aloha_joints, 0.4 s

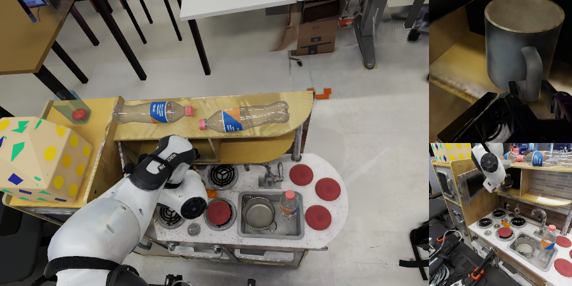R joints 15 38 -6 -103 132 155 36, 748 153 284, 73 43 -53, 51 -86 1, 30. Camera 308 -202 1141, 47 22 -85, 11 -97 -19
[0.268, 0.668, -0.103, -1.789, 2.302, 2.702, 0.637, 0.36]

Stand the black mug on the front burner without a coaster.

[0.268, 0.664, -0.100, -1.787, 2.303, 2.700, 0.644, 0.00]
